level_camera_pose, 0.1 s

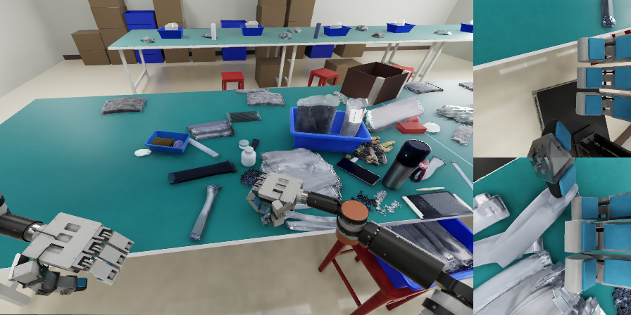R 105 637 418, 9 100 -2, 42 -6 -90, 0, tips -97 -74 130, -85 -89 119, -50 -86 89, -26 -102 85. L -348 571 185, 3 100 4, 95 -4 31, 18, tips -99 70 133, -89 99 125, -63 115 123, -35 126 115. Base. Head 0 41. Camera 652, 0 66 75, 100 -1 0
R526659354509600498542494410000t500500500i500500500m500500500r500500500 L413643296503600504595496531018t500500500i500500500m500500500r500500500 B500500500 E500500

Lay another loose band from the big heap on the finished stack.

Rt500501501 L413643296503600504595496531019t500501500
